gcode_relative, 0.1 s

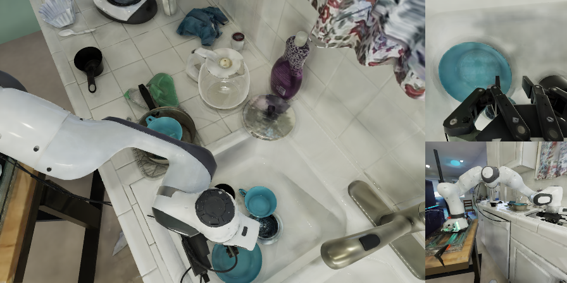R 754 -221 72, 8 -2 -100, -38 92 -5, 39. Camera 713 -328 896, 3 45 -89, 100 -6 0

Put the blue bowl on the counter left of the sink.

G91 G1 X0.5 Y-0.2 Z-6.2 A0.0 B0.0 C0.0 S34.7
